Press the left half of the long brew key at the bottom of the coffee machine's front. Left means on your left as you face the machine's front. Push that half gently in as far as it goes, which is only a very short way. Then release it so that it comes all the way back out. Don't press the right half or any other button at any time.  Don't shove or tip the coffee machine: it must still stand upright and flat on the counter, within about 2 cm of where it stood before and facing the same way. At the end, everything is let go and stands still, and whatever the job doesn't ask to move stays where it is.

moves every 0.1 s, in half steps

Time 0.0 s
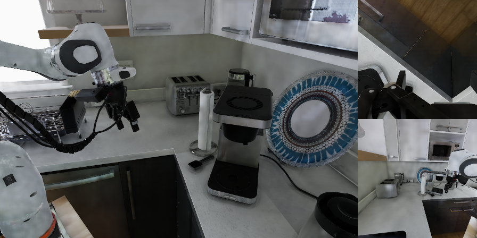C526 R455594415526596491428525564087e365516326

R524508487504496500460
R545518475508492501460
R593536449516486500460
R630550427522480499460
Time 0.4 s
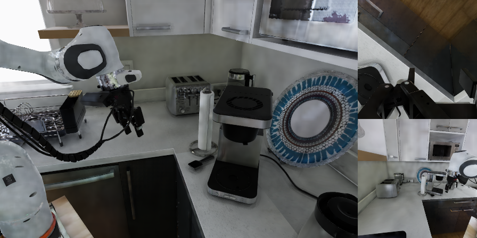C526 R463597412525597497425522563059e366516326

R652560411526476499460
R656564408526474499460
R658566412527474497460
R659568418525474497467
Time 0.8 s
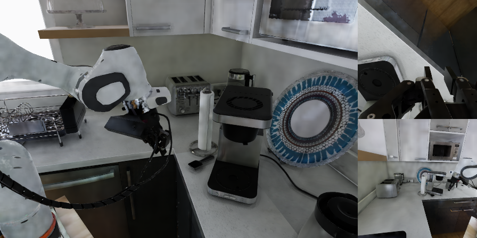C526 R485606398524596515418512557019e374513325

R662570423525474497477
R664572427524474499487
R670572440524474499500
R673570448522474499500
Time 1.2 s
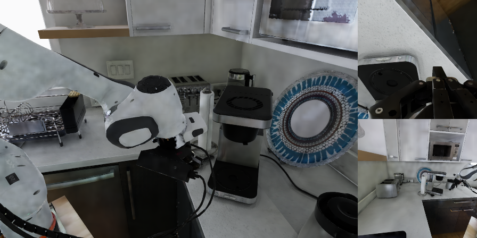C526 R507617386521592533412503548000e392510326

R637550464512480497500
R628546473507482495500
R592526489503488492500
R584530492505488495500
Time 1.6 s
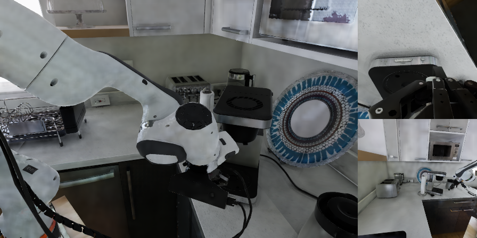C526 R522624382518589542409499541000e411509332

R576522491503490494500
R569520494505490495500
R553510498502490496500e548506538
R552510506502490496500e551516494
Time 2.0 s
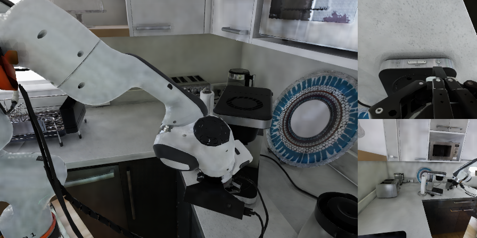C526 R531629381518588544408500538000e420509339

R541508513504490498500
R532510518508490499500
R522506517508494501500
R517502512508496501500
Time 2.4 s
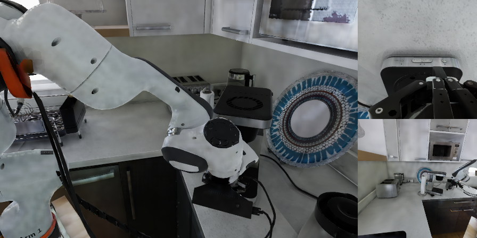C526 R534631383516588545406500534000e425511338

R513498506506498499500
R514496504
R512496503
R512494501
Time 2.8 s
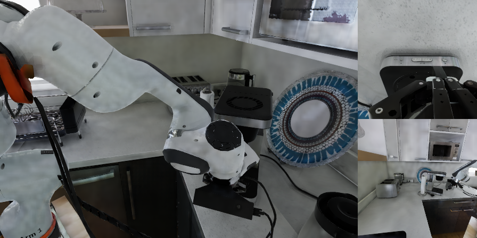C526 R534631384516587546406500534000e426512336

R512496501
R508498501
R506500503
hold
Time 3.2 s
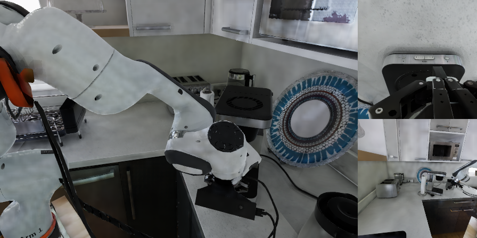C526 R535630384516587547406500533000e426512334

hold
hold
hold
hold
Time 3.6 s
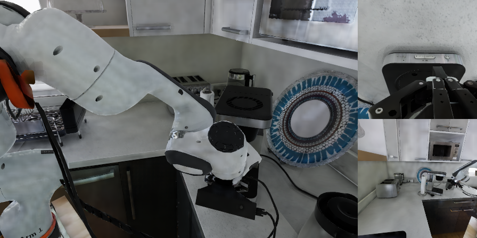C526 R536630384517586547406500533000e427513334

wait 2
R498520500
R498540504
R497562512
R496578520
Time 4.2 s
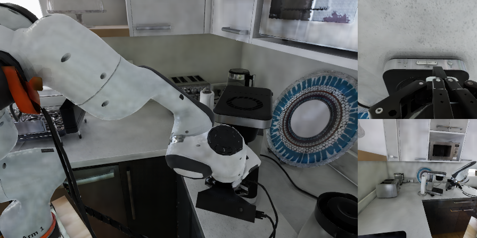C526 R536635384517587546406501534000e430514333

R495578522
R497570522
R500554518
R502540514
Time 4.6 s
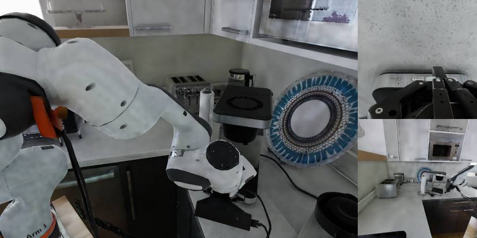C526 R535645387516587547406500534000e437519329

R505526513
R507516511
R509506509
R509500509
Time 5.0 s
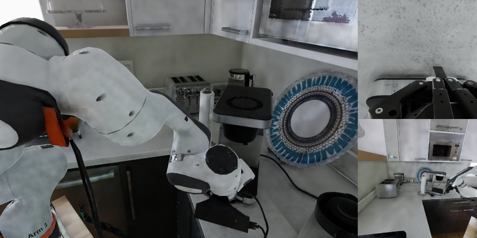C526 R535648389516587547406499534000e440521328

R511496507
R511496507
R511496507
R509498507
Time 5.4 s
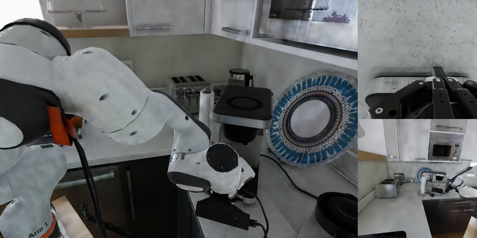C526 R536648391516587547406499534000e440521329

R509498507
R509498507
R509496505
R509496505
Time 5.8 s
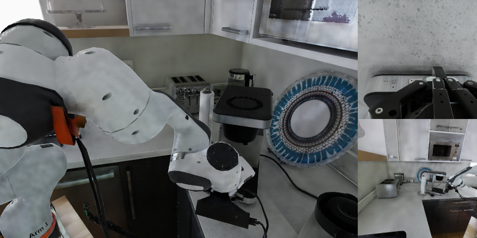C526 R536648392516587547406499534000e441521330

R510496503e505506491
R510496503e505506491
R508496503
R508496503
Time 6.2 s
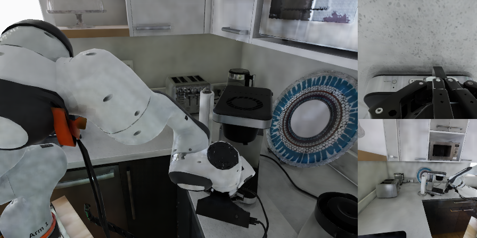C526 R536649392516587546406500534000e441522329

R508494503
R506494503
R506494503
R504494502
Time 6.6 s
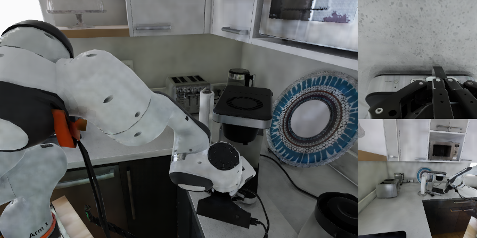C526 R537649392517587546406500534000e441522329

R503494504
R502496504
R500496504
R500496504
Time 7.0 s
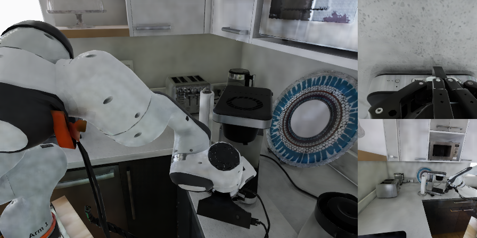C526 R537648392517587547406500534000e441522328

R500496504
R499498506
R497500506
R493500491
R488500478
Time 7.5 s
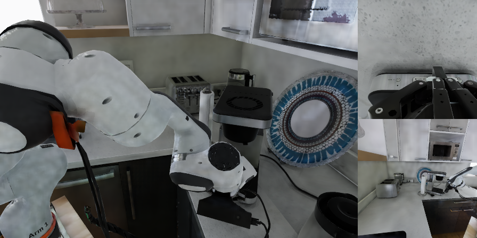C526 R538648391517587547406500534000e441522328

R484498468
R479498457
R476504461
R474510467
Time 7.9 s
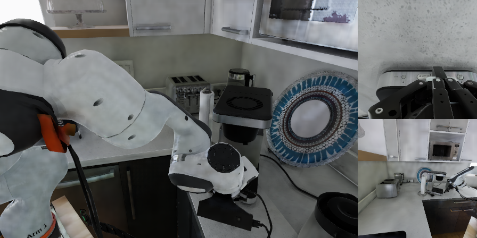C526 R538645389519586548407501536000e439522326

R475514475498496504500
R474514481498494504500
R476514483496494503500
R476514483496494503500
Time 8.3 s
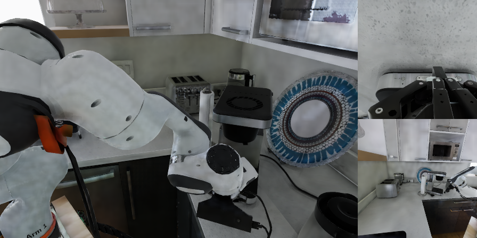C526 R537646388519586548406501535000e439522325

R478512483498496504500
R486508484
R491504487
R497500492
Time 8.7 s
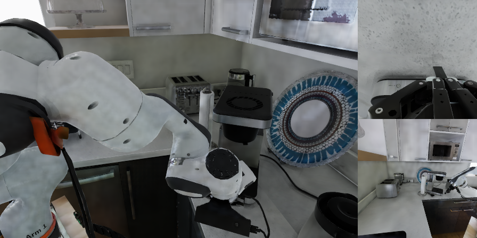C526 R535647387517586548406499533000e438521325

R498498496
hold
hold
hold
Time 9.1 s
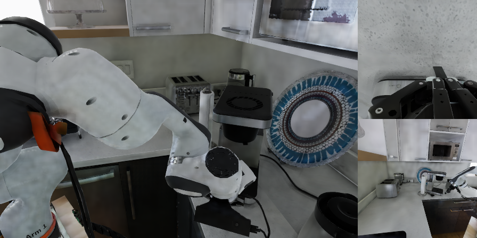C526 R535647386517586547406500534000e438521326

hold
hold
R502502504
R502502504
hold
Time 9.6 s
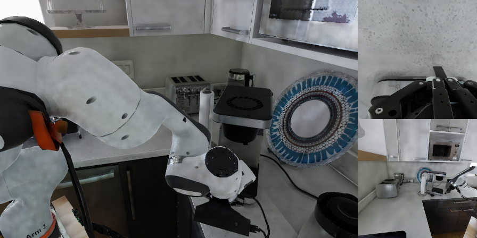C526 R535647386516587547406500533000e438520326

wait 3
R504498500
R504498500
R504498500
R501484490500502500540
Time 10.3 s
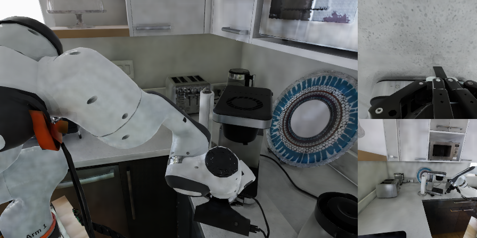C526 R535647386516587547406500533002e437520326

R496470481500502500540
R492446469500500500540
R485428460500498500540
R479416453498498500540
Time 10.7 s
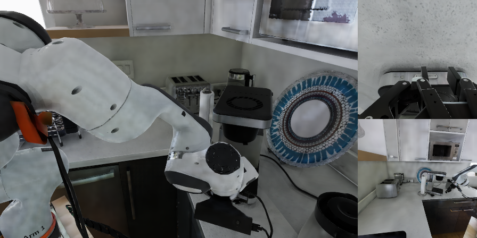C526 R535640383517586549406499535037e433518326

R475414453496498502540
R474428461494496501540
R476444469494496501536e442468531
R479462477494496501527e457480521
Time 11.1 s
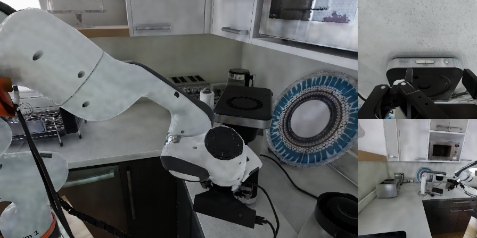C526 R534628379518586548406500535075e423512330

R482474484496496502517
R483488488498498502508
R485496490
R487500494
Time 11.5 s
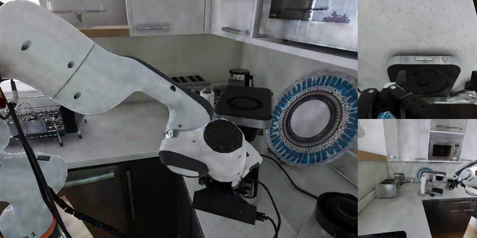C526 R533626377518586548406500534087e420511331

R489502495
R489502495
R489502495
R491502495
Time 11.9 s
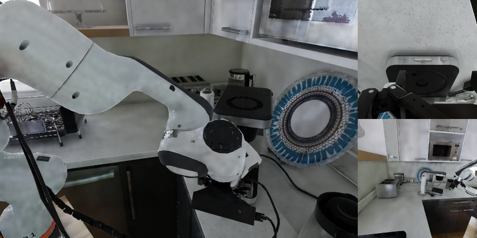C526 R532626377517586548406500534087e420511331

R495502495
R496502498
hold
hold
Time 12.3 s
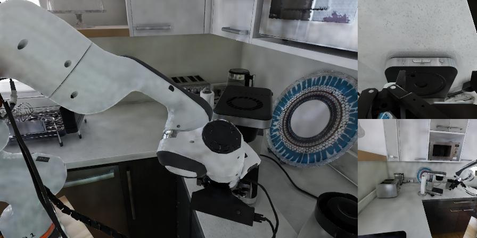C526 R532626377517586547406499534087e420511331

hold
hold
hold
hold
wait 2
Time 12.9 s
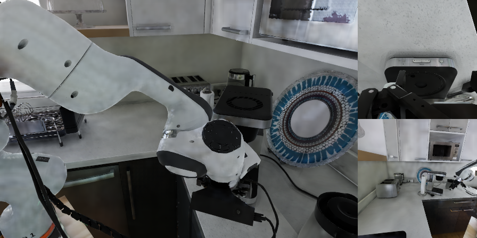C526 R532626377516587547406500534087e420511331

hold
hold
hold
hold
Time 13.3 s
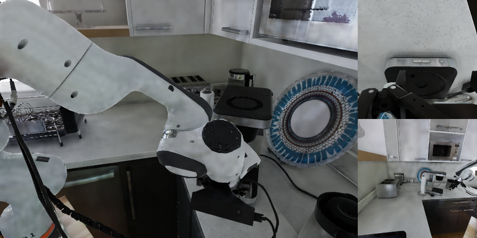C526 R532626377516587547406500534087e420511331

hold
hold
hold
hold
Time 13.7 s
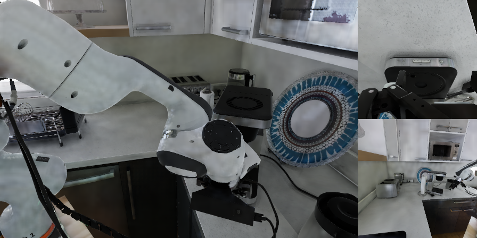C526 R532626377516587547406500534087e420511331

done
